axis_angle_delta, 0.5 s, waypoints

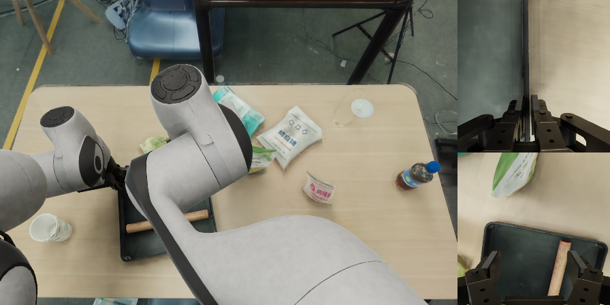R 481 51 247, 4 -3 -100, -90 -44 -2, 61. L 462 339 43, -16 -5 -99, -27 96 0, 6. Camera 246 -32 893, 38 5 -93, 8 -100 -2

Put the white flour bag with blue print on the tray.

right position: 8.3 -10.6 0.9; rotation: 0.14 0.22 0.97 11.1; gripper: 6.8
left position: 0.0 0.0 0.0; rotation: -0.15 -0.99 0.05 0.1; gripper: 0.0
